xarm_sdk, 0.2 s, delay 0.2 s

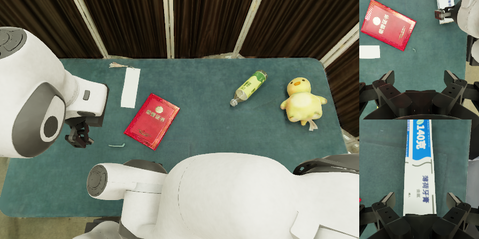R 210 87 69, 7 -33 -94, -98 -20 0, 85. L 335 260 317, 0 0 -100, -100 -2 0, 85. Camera 161 11 864, 36 2 -93, 8 -100 1
right.set_servo_cartesian([209.9, 86.9, 69.3, 179.9, -19.9, -78.4])
right.set_gripper_position(849)
left.set_servo_cartesian([334.7, 260.5, 316.7, -179.8, 0.2, -89.1])
left.set_gripper_position(849)

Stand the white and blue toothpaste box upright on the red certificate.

right.set_servo_cartesian([212.8, 83.3, 58.9, 180.0, -20.1, -78.4])
